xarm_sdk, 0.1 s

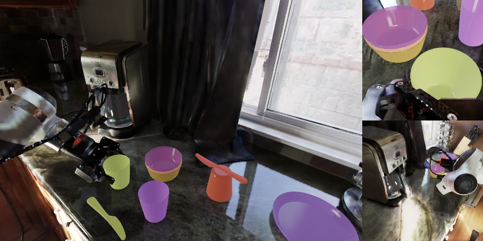R 448 27 59, 46 -71 -53, -86 -50 -6, 88. Camera 213 -407 479, 67 57 -47, 66 -75 1
arm.set_servo_cartesian([448.2, 26.8, 59.4, -173.2, -57.7, -65.5])
arm.set_gripper_position(850)

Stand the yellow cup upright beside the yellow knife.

arm.set_servo_cartesian([442.0, 39.8, 77.8, -173.9, -57.9, -65.0])
